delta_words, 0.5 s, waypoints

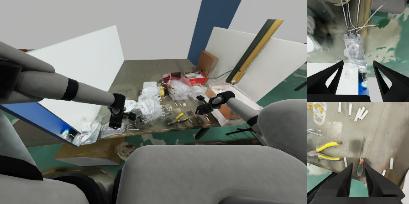R 356 564 424, -26 93 25, 92 16 35, 31. L -248 499 296, -34 94 -4, 10 0 -99, 79. Base. Camera 629, -1 72 70, 100 1 0

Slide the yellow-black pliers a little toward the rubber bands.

R left 14 down 2 near 13 tipaway 4 ccw 17 tipright 1 open 1 L left 1 tipaway 1 open 2 B500500500
